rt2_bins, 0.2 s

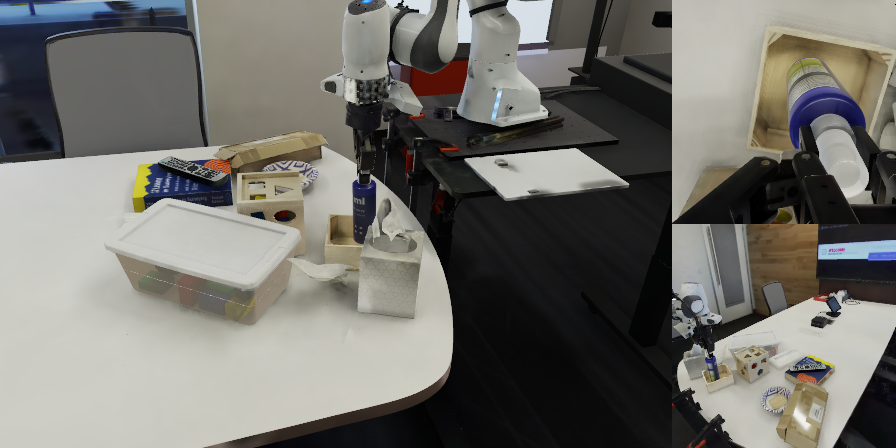R 391 244 192, -3 -1 -100, 14 99 -1, 27. Camera 746 1370 786, -22 -83 -52, -97 25 1

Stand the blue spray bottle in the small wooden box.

0 126 127 119 128 127 129 254
